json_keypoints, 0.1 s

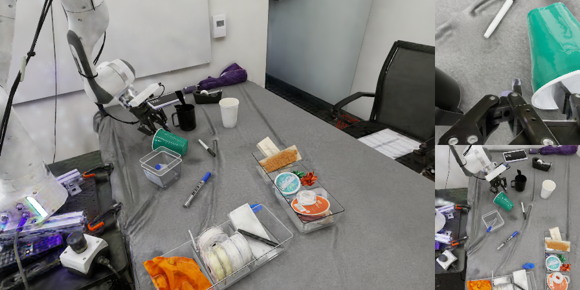R 437 188 56, 47 -47 -75, -83 -53 -18, 37. Camera 254 -734 610, 34 75 -57, 89 -45 -6
{"arm": {"points": [381.0, 244.2, 146.6, 460.5, 203.6, 61.5, 413.1, 172.9, 51.2]}}

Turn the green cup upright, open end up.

{"arm": {"points": [381.9, 244.9, 143.6, 445.9, 195.4, 54.4, 429.3, 184.6, 50.7]}}
